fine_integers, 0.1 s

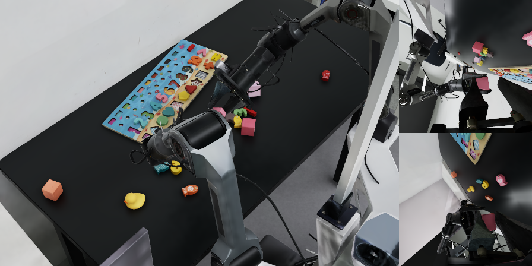R 308 -17 142, 11 89 -44, -58 -31 -76, 31. L 286 29 140, 3 -91 -42, 84 25 -49, 49. Camera -267 723 1117, 43 -50 -75, -77 -64 -1
30833,-1743,14232,-19216,6885,2813,3137,28630,2871,13972,10610,20081,-12680,4884

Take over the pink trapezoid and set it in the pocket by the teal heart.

30863,-1734,14238,-19216,6878,2798,0,28555,2771,14141,10602,19998,-12823,4888
